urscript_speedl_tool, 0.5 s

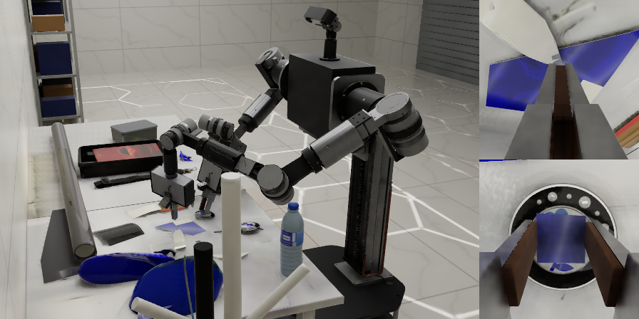R -124 818 1732, -29 94 -19, -53 0 84, 28. L -213 778 1593, -1 97 26, -83 -15 53, 0. Camera 849, 0 34 94, 100 0 0

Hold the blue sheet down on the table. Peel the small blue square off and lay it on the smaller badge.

speedl(in_tool([-0.004, -0.001, 0.007, 0.00, 0.00, 0.00]), a=5) # right
rq_move(171) # right
speedl(in_tool([0.000, 0.000, 0.000, 0.00, 0.00, 0.00]), a=5) # left
rq_move(255) # left
